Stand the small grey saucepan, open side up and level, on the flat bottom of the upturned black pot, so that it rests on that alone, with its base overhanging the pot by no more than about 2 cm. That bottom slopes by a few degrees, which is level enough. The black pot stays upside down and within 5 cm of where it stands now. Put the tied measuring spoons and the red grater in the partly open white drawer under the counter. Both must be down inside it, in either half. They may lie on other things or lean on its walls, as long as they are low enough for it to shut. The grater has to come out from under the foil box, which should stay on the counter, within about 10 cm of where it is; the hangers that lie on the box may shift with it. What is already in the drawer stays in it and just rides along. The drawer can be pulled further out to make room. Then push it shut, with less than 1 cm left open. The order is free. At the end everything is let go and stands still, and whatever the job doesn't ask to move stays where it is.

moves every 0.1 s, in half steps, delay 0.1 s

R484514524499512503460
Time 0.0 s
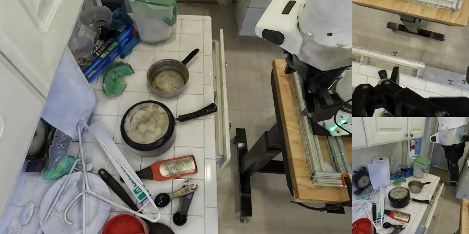C563 R563595311527595516517512402088e655519343

R466526548498526508460
R438546583497544514460
R420562613497558518469
R412574629496568521479
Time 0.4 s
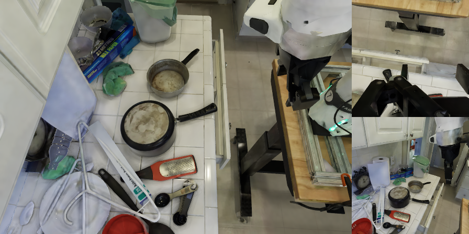C563 R557599319525596511501511401057e654519343

R409580636499572522488
R411584636500574523500
R415584634500574523500
R420588636500574523500
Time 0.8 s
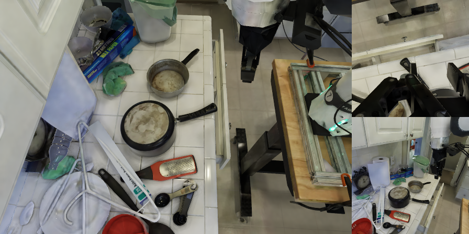C563 R543611339516599501464506407045e649519344

R425590636500574523500
R429594635499576522500
R433596633497576523500
R434600632497576523500
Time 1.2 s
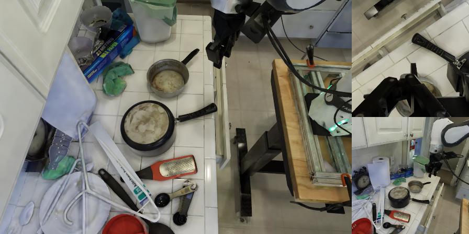C563 R533625360504600497432500427045e641519346

R438602630494576522500
R442604625494576522500
R444604624494576522500
R452592608495564519500
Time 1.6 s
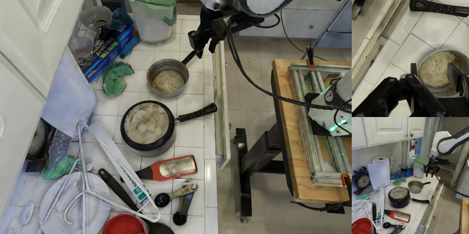C563 R526638377492600496412491452045e632519350

R458578590496554516500
R470548555497536511500
R478522529497522507500
R484502512499512505500
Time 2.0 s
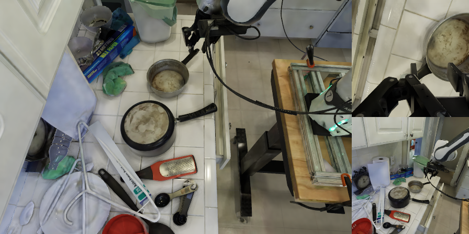C563 R522651390485599497404485476045e622521355

R484492505499508505500
R485490506499506505500
R487492505
R490492503
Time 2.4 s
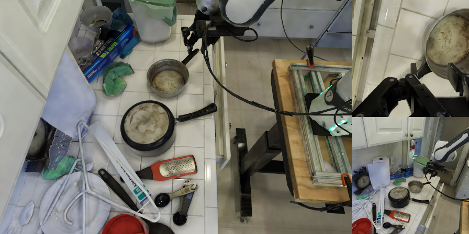C563 R520650390483599497404483479045e621522355

R493496504
hold
hold
hold
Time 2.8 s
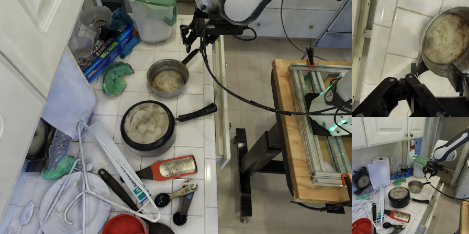C563 R520650391482598497404482480045e620522356

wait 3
R493532497
R488564495
R482600492
R478624490
R478624490
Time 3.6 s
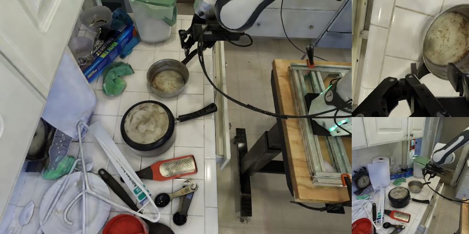C563 R518659391482598497403482481045e614525358

R477614493
R476592495
R476574498
R477562497
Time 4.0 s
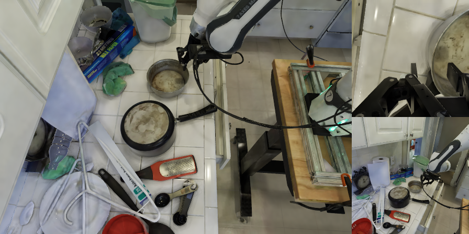C563 R516675390483598497403483481045e602530361

R480556498
R485538498
R488522500
R491508501
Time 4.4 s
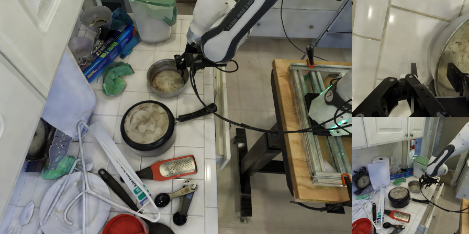C563 R515681389483598497403483481045e597534363

R493500500
R496498500
hold
hold
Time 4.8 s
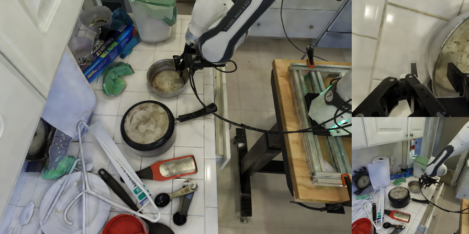C563 R514682390482598497404482480045e596535364

hold
hold
R502502499499500498460
R502502499499500498460
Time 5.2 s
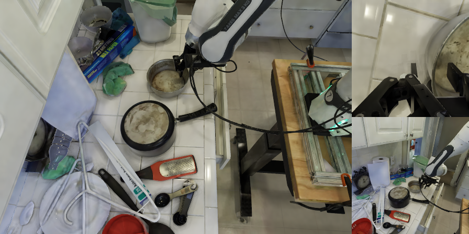C563 R513682389482598497404482479044e596535364

R502500499499500498460
R502500499499500498466
R502500499500500500476
R502500499500500500485
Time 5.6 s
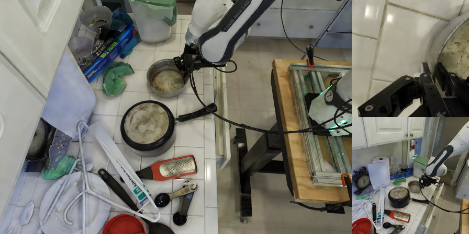C563 R514682389482598497404482479006e596535364

R502500499500500500494
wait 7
R503472501
R502442503
R503406505
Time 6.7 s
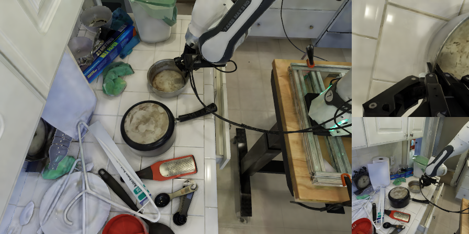C563 R514682389483598497404482479004e597534363

R504372507
R505350509
R509342507
R507348491503496498497
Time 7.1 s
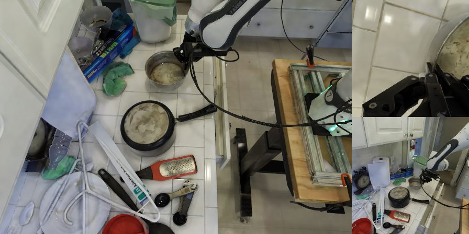C563 R512666391482598495404481479004e605529360

R503356477504494495497
R486392445504486495497
R472424421506478494497
R459456403506474494497
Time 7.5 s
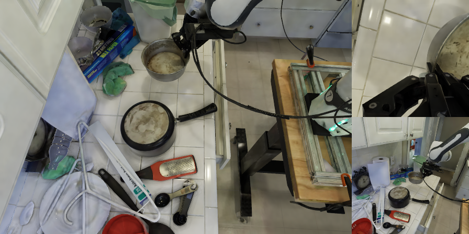C563 R511650384483598494406482472004e614524356

R451478394505470492497
R447486394507470491497
R442488399507470491497
R438490404508470493497
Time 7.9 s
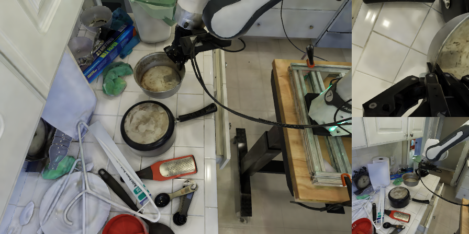C563 R505648366487599492411484456004e613524353

R437490405508470493497
R439490417508472493497
R445490430506476494497
R459492462507484496497
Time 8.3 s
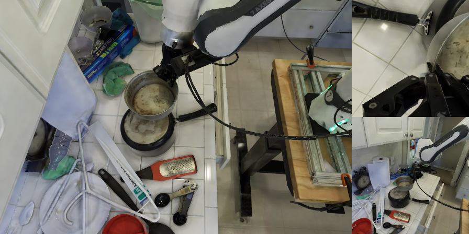C563 R498648351490599491419487443004e608526351

R472492489507492496497
R484492507508496498497
R488488514506498499497
R490486515506498499497
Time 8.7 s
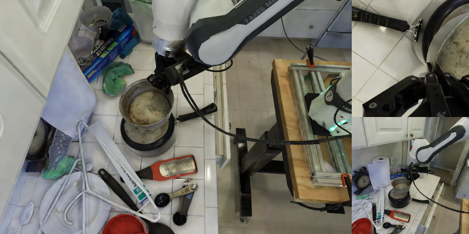C563 R496648347491599490420487441004e605527351

R492486514506500499497
R491488512
R493492509
R498498504
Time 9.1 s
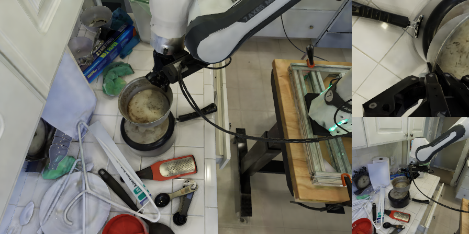C563 R495646349492599493421489439004e605527351

hold
R501504497
R500502496
hold
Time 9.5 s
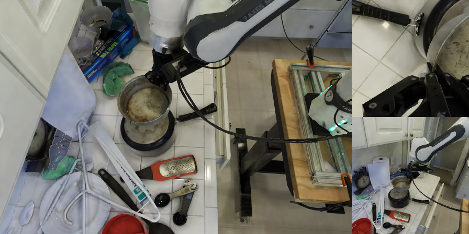C563 R495647349492599493420490440004e605527351

hold
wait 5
R497514483
R493528465
R491542457
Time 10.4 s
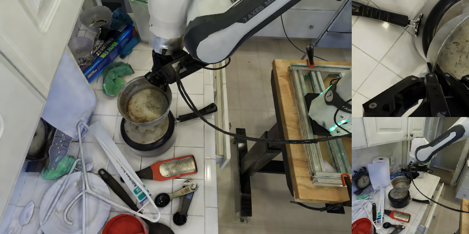C563 R495647348493600493420490440004e604528350

R487550459
R484552472
R485548486
R486534497
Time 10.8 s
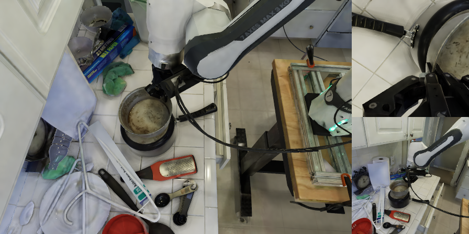C563 R495654343494600493420491440004e601530349

R487518498
R488506500
R493504500
R493504500
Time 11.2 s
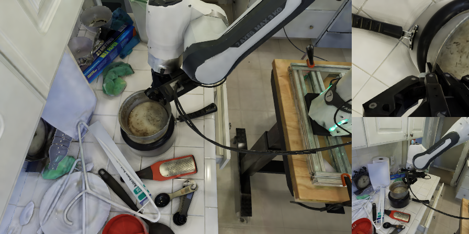C563 R494656343494600493420491440004e599531349

R493504500
R495504499
R497504499
hold
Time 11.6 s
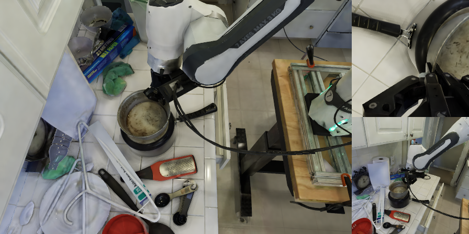C563 R493656343492599493420490440004e599531350

hold
hold
R504502500
R504502500
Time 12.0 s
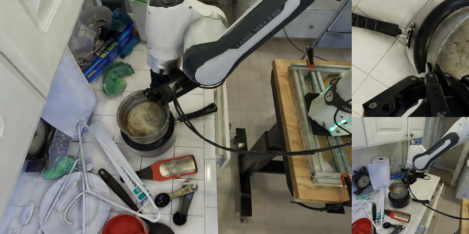C563 R492656342492599493420489440004e599531350

R504502500
R504502500
R504502500
R504502500500500500540
R504502500500500500540
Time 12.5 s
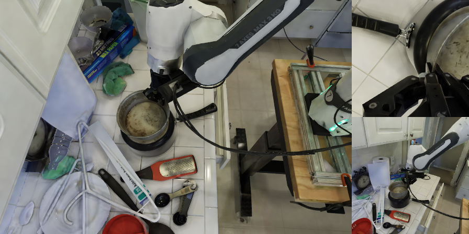C563 R492656342492599493420489440004e599531350

R505502501500500500540
R505500501499500498540
R503498501499500498540
R501496502500498500533
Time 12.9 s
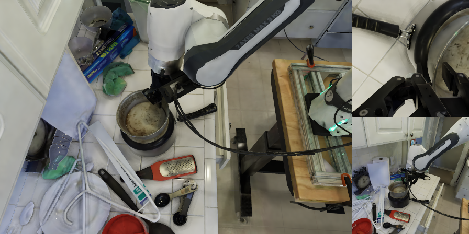C563 R493657343492599493420489440040e599531350

R502496499500498500524
R502496499500498500516
R502496499500498500507
hold
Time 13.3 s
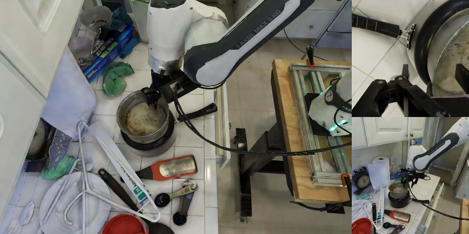C563 R493657343492599493420489440065e599531350

hold
hold
hold
hold
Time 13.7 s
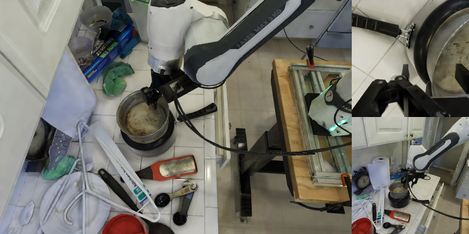C563 R493656343491599493421489440065e599531350

hold
hold
R504470502
R506438506
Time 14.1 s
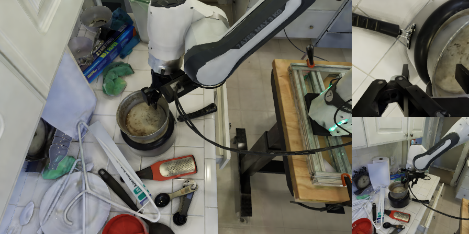C563 R493656343491599493421489440065e600530350

R516406516499498498500
R526384524501496497500
R559408553502482496500
R589440580504470495500
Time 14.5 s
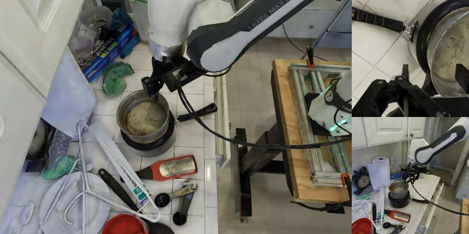C563 R495643346492600494423490437065e608526350

R618482604504460495500
R635508618506454494500
R640522619506452494500
R638524615507452496500
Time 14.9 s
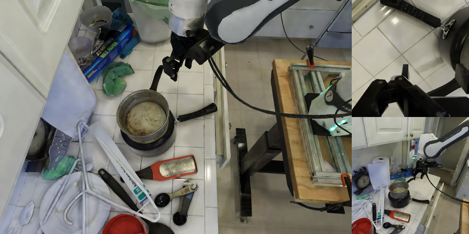C563 R513641363497600497439495421065e619522351

R630528616506452499500
R621532621508454502500
R609544628510456506500
R600552634514458508500
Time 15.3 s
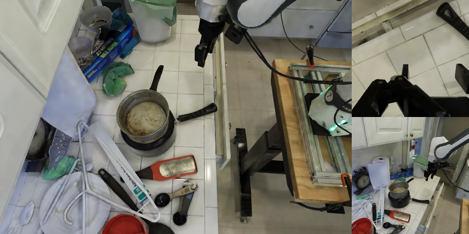C563 R532646382500600499459499409065e628520352

R589564633515460510500
R580574634515462510500
R569582636514464512500
R559590639514468512500
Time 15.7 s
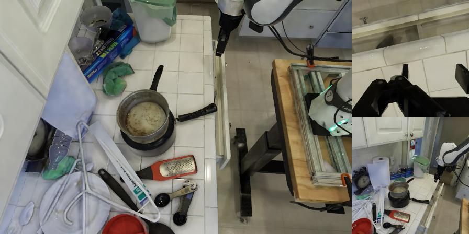C563 R545655399496600504475503403065e630520355

R546606633513472511500
R534616624512476509500
R515630600510482508500
R502638585509488507500
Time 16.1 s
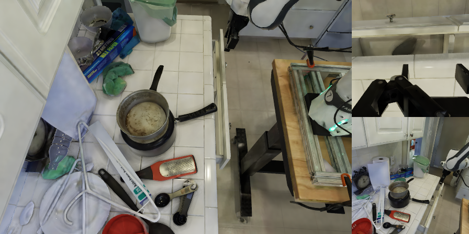C563 R556670418489599508490507401065e621523363

R485640565507492503500
R471640552505496501500
R464640545
R459640541
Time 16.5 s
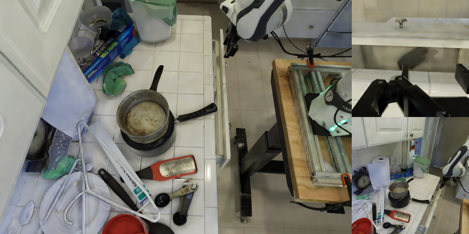C563 R556688423488599510495509401065e607532374

R462630539
R464618538
R468600536502504503500
R471586533502504503500
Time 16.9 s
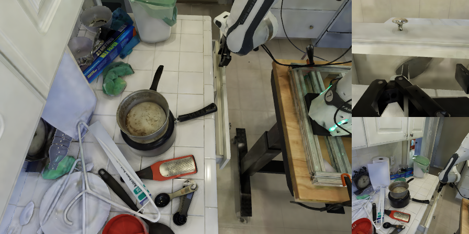C563 R554703425489599509495509401065e598543384

R476560530503504505500
R479540527505504504500
R482524525505504504500
R484516521
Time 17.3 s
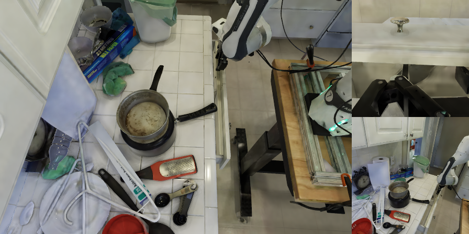C563 R553709426488599509495509401065e594549389

R486512520
R487512517
R490512515
R493512511
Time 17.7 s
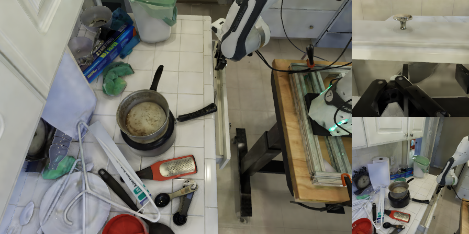C563 R552710428487599511494510401065e594550389

R497508507
R499504503
hold
hold
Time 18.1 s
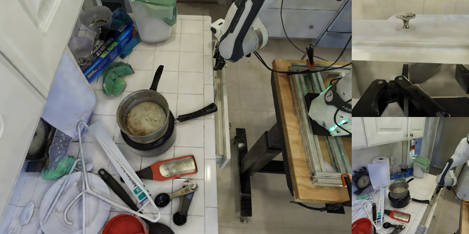C563 R551711429487598511493511401065e593552390

R501496497
R501496497
R502496499
R502496499
R502496499
R502496499
R502496499
R520496498
R536496497499500498500
R559496493494500494500
R576496490490498492500
R583492488489498490500
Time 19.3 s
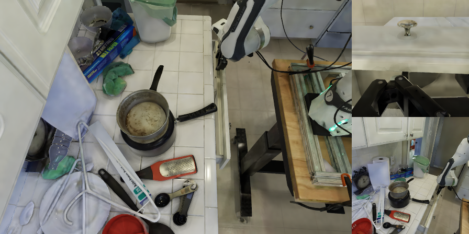C563 R555712429487599511493510401065e595551392

R599494486486498488500
R609494484484498484500
R613496482483498482500
R613496482483498482500
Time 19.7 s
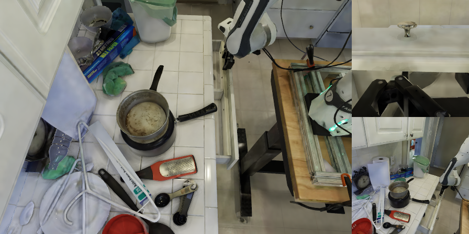C563 R563712429491599507493506400065e598549394

R613496482483498482500
R613496482483498482500
R614496481483500482500
R608496482483500482500
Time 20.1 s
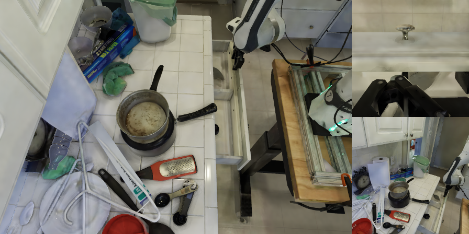C563 R575712428496600500494500400065e603547395

R599496483485500483500
R577496485487498487500
R555496486491498489500
R537494487493498492500
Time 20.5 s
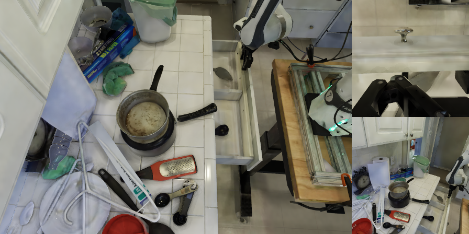C563 R585712428501600495493495400065e606546395

R527494486494498494500
R525494487494498494500
R525494487494498494500
R523494488495500496500
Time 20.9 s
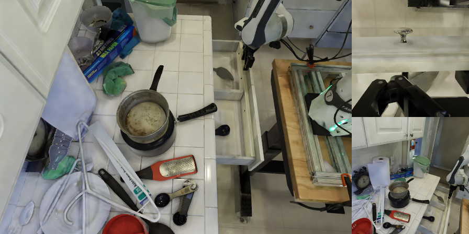C563 R586712427502600494495494400065e606545395

R522494489
R514496492
R506498494
hold
